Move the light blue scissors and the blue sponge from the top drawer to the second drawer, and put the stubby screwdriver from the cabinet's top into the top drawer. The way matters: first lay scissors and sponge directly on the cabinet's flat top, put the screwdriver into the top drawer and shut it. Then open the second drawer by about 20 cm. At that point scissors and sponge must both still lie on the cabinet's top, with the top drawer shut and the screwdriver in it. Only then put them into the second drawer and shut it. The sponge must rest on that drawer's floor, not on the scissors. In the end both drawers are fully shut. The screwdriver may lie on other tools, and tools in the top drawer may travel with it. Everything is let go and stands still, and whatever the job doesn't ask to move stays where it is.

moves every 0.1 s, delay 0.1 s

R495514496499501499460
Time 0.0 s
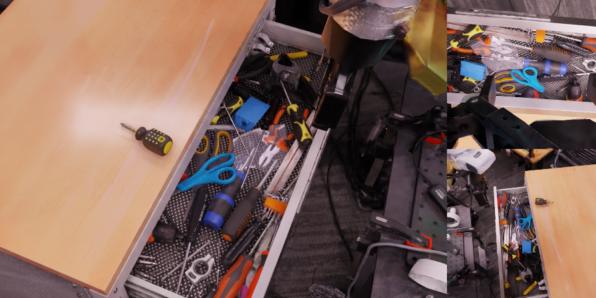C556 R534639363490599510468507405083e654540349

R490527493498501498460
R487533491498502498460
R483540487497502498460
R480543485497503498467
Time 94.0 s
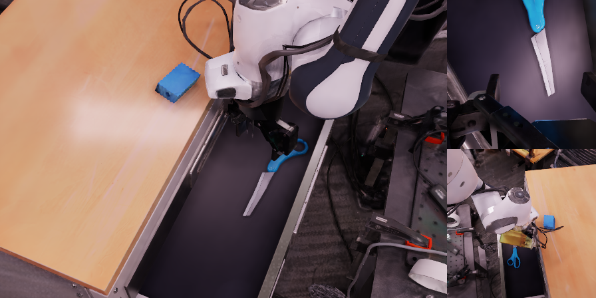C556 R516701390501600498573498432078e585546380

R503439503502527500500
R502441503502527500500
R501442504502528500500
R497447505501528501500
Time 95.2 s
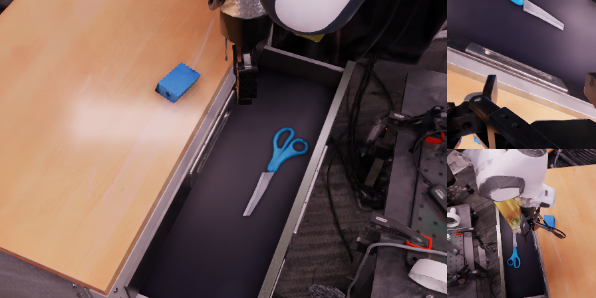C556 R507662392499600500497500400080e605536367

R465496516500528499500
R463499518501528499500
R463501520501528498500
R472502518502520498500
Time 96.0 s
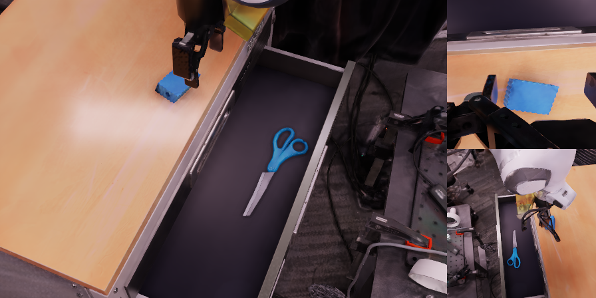C556 R492659397498600498454497411080e596539373

R483502514503511498500
R485503512503509498500
R486502512503509498500
R486502513503509498500
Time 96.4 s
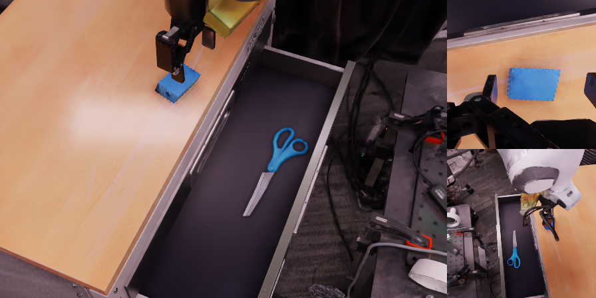C556 R488658398498600498446497416080e593540375

R486502513503509498500
R486502513503509498500
R489503512503506498500
R492503511503504498500
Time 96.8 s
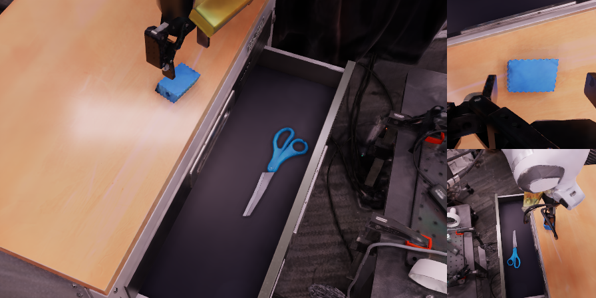C556 R486658399499600498440497420080e592541376

R494504511503502498500
R496504510503502498500
R496504510504502498500
R496503510504502498500
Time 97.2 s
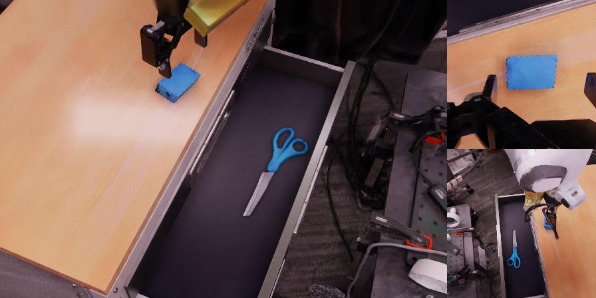C556 R485658400499600498438498421080e590542376

R496503508503501499500
R497502505
R499501503
hold
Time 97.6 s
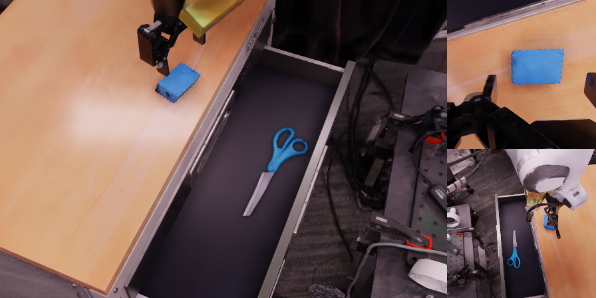C556 R484659401500600500438500422080e589543377

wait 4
R498509500
R496519501
R493530501
R489538502500499500500
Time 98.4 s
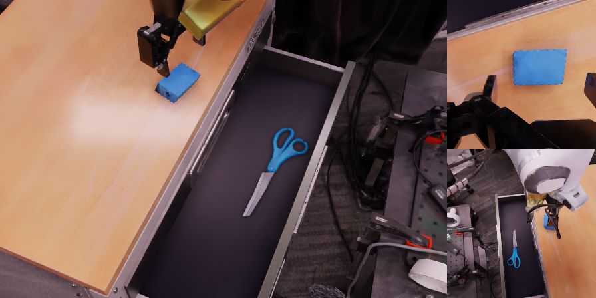C556 R484662402501600501438501422080e587544378

R488538502
R489535502
R490526502
R491518502
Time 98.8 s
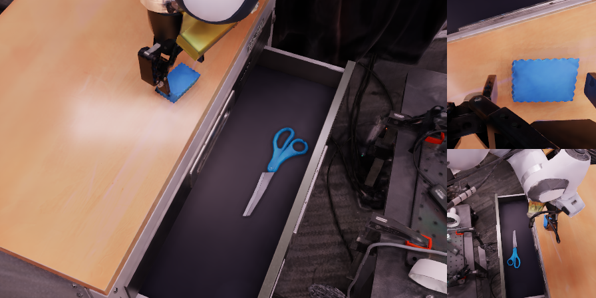C556 R483672402503600500438502421080e583547380

R492511501500500503500
R493508501500500503500
R494505501500500503460
R494504501500500503460
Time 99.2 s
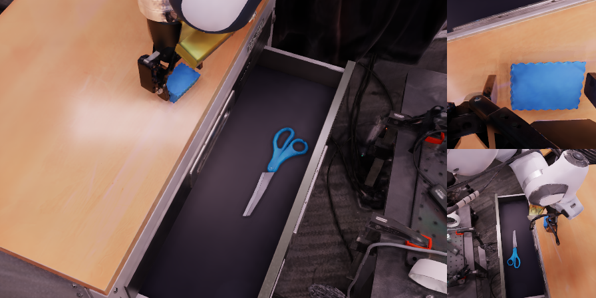C556 R483675402503600500439502421078e581548381

R495503501500500503460
R495503501500500503460
R495503501500500502460
R496503501500500502460
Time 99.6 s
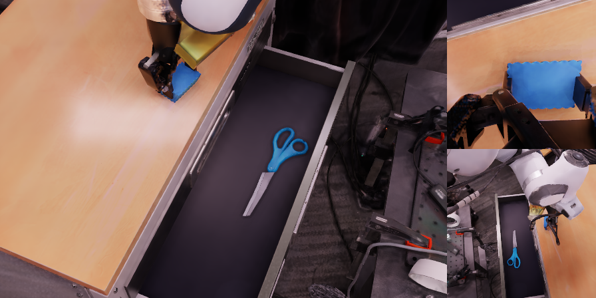C556 R482675402502600500438502421052e581548381

R497504500500500502460
R498504500500500502460
R499503500
R501503499
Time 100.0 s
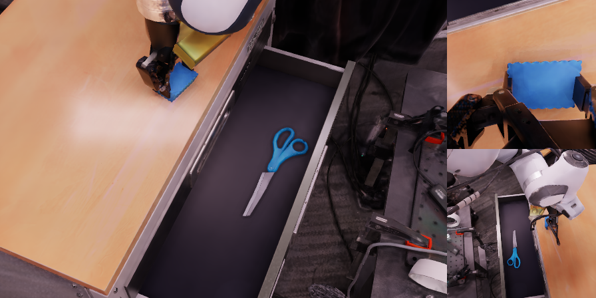C556 R481675403500600501438501421052e580549381

R502502499
R502501499
R502491499
R502481499
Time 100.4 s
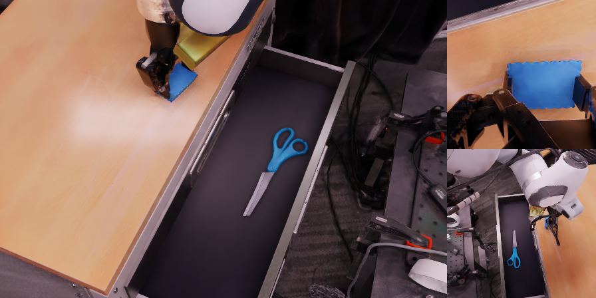C556 R481675403500600501438500421052e581549381

R502464499
R502447499
R504451498
R505461497
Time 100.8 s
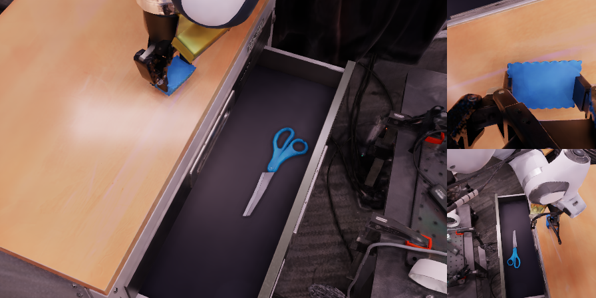C556 R480668404499600502438501421052e583547380

R505475495
R505486494497500498490
R505490493497499497490
R503491495498499498490
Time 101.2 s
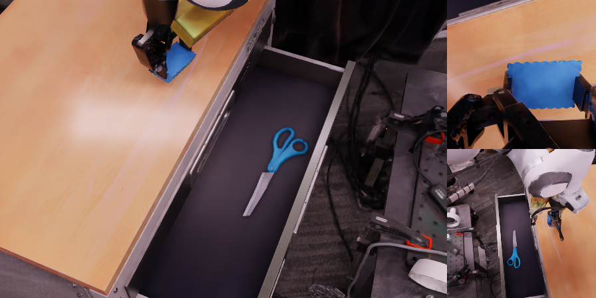C556 R481664403499600502438501422052e585545378

R501491497
R500493499
R500497500
hold
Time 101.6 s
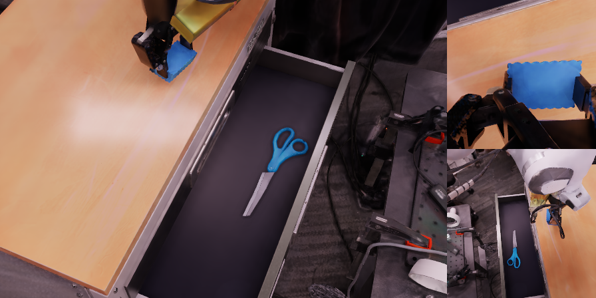C556 R481661402501600501439501421052e586545378

hold
R500502501
R500502501
R500502501
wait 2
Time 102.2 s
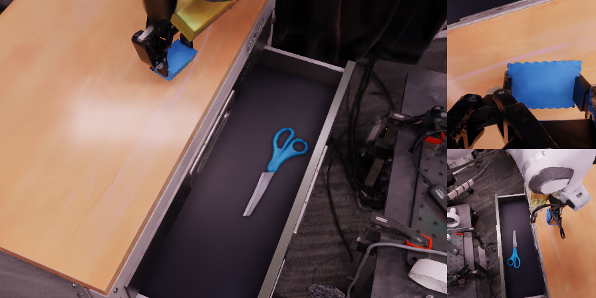C556 R481661402501600501438501421052e586545378

hold
hold
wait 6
R508500489500494501490
R518500477500488500490
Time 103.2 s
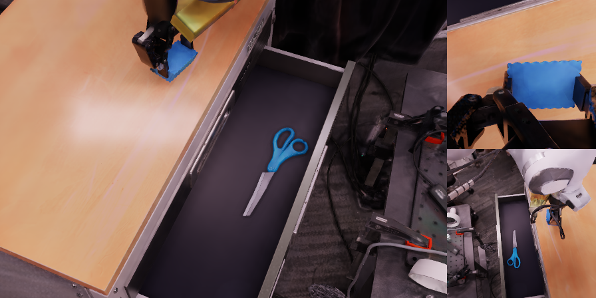C556 R481662402501600500439501420052e586544378

R520499474500488501490
R526496469500486501490
R530494466501484502490
R531493467501484502490
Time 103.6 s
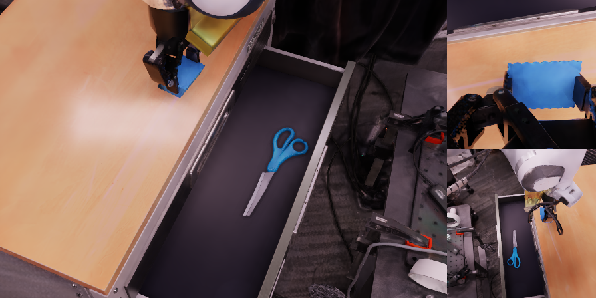C556 R486663393503600500452501412052e589543375

R534494465501483503490
R535494463500483503490
R533494466500484503490
R534495465501483503490
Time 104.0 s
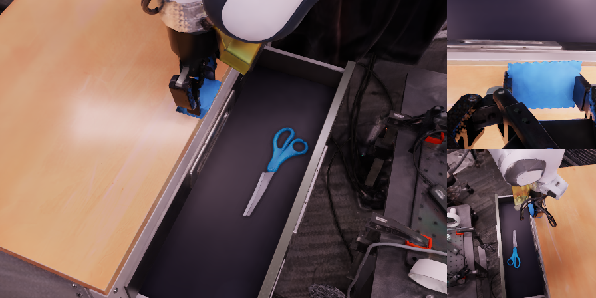C556 R493663384502600499466500406052e594539371

R534495464501482503490
R532496465501483503490
R531502465501484503490
R529508465501484503490
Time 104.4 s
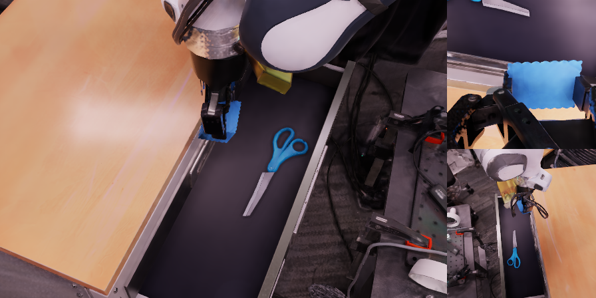C556 R502663371502600500486500401052e601537365

R528514465501484503490
R522524470500487503490
R516532475500491502490
R511538479500493502490
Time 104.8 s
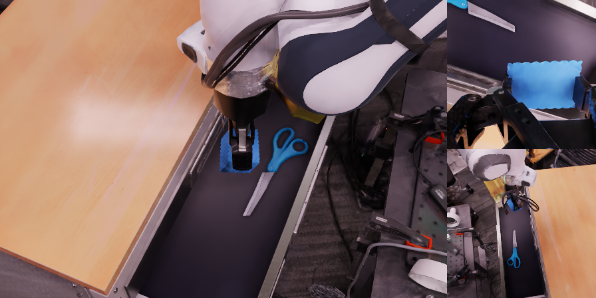C556 R509670361502600500500500400052e603536363

R505530486500495502490
R500534490500497502490
R496538492
R494545492
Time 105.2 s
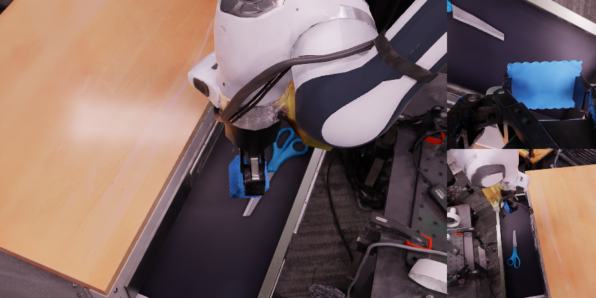C556 R511678358501600499504499400052e599537364

R494538493
R494541492
R492542492
R490546492
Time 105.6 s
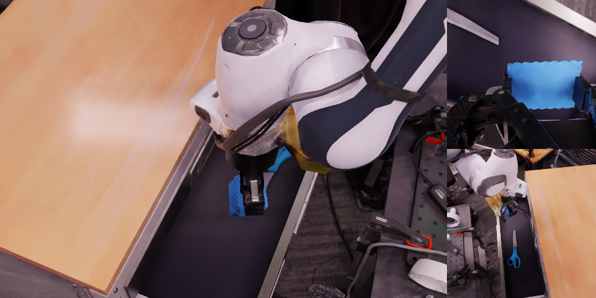C556 R511691355501600499505499400052e588542368

R490537493
R490540492
R489542492
R488547492
